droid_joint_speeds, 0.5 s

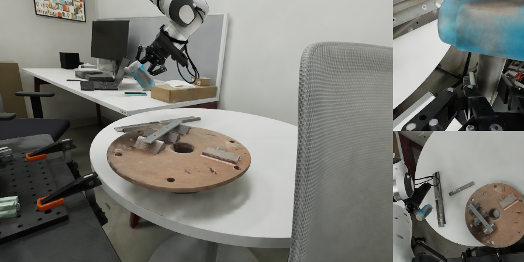R joints -13 36 39 -100 12 107 -56, 474 319 199, -54 35 -76, -78 12 61, 27. Camera 150 -499 298, 57 75 -34, 81 -58 9

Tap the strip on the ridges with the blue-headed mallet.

[0.69, 0.21, -0.15, 0.28, -0.56, 0.59, 0.31, 1.00]
